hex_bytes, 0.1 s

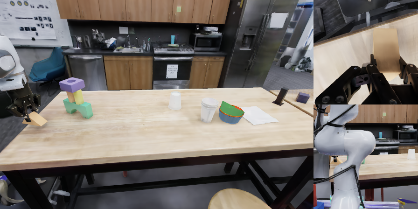R -557 416 568, 0 100 0, 20 0 98, 36. Camera 470, 1 51 86, 100 -3 0

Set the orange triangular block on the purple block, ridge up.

7FC8027FC800800800FEA
